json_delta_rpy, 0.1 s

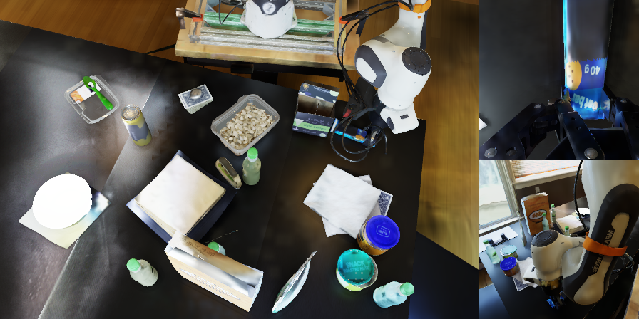R 370 334 17, 0 0 -100, -93 36 -1, 35. Camera 970 6 1001, -44 -5 -89, -10 99 0

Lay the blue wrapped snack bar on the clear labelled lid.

{"arm": {"position": {"x": 0.2, "y": -0.1, "z": 5.6}, "grip": 0.00}}
